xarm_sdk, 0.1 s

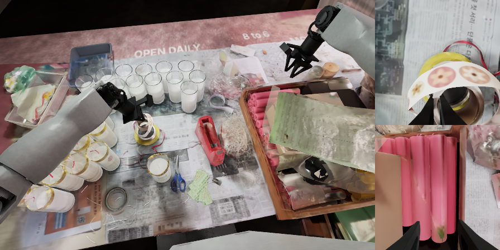R 655 -466 228, -18 28 -94, 98 -3 -20, 41. L 602 176 110, 2 -37 -93, -100 -9 1, 6. Base. Head -10 62. Camera 172 48 802, 47 -8 -88, -16 -99 0
right.set_servo_cartesian([655.0, -465.8, 227.5, -168.2, -15.4, 85.1])
right.set_gripper_position(392)
left.set_servo_cartesian([602.3, 175.7, 109.8, 179.2, -21.7, -84.8])
left.set_gripper_position(58)
base.move(0.0, 0.0, 0.0)
head.move(-10.0, 61.9)

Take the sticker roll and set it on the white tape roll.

right.set_servo_cartesian([656.6, -465.8, 230.1, -168.5, -15.5, 85.2])
right.set_gripper_position(387)
left.set_servo_cartesian([602.2, 175.9, 109.8, 179.1, -21.7, -84.7])
left.set_gripper_position(0)
